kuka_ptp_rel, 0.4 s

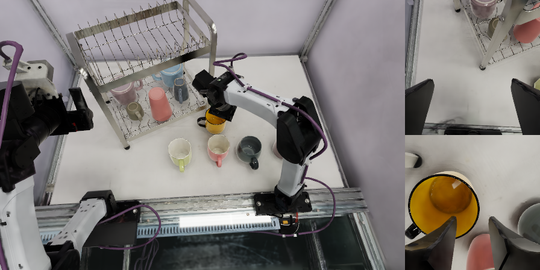R joints 40 106 86 -62 31 66, 323 -119 120, 44 -31 -84, -50 -86 6, 39. L joints 1 48 86 -70 0 0, 188 314 367, 85 4 -52, 4 -100 0, 90. Camera -155 -4 857, 47 -3 -88, -6 -100 0

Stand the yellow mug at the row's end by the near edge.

R: PTP_REL {A1 -0.95, A2 0.32, A3 -8.18, A4 8.91, A5 0.20, A6 -0.22}
R: GRIP(38.0)
L: GRIP(90.8)
